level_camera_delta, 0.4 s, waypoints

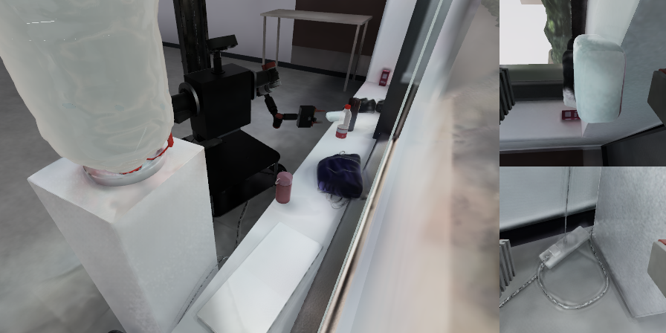R -262 849 826, 50 62 -60, -76 -1 -64, 70. L 478 805 1612, 99 7 14, -7 100 -1, 70. Camera 1239, 0 60 80, 100 0 0

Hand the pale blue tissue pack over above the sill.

R500500500500500500500 L553523528502464492500
